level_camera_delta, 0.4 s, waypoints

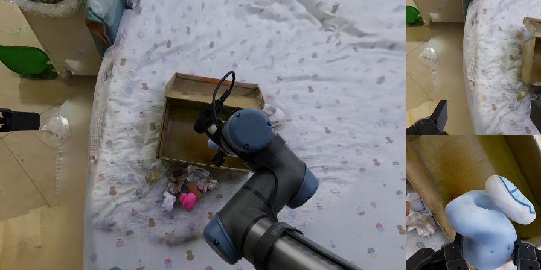R 68 743 367, -4 93 37, 63 -27 73, 48. L -328 461 275, 3 86 50, 100 -1 -5, 88. Camera 921, 0 88 47, 100 0 0

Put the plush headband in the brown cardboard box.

R516580556508479494461
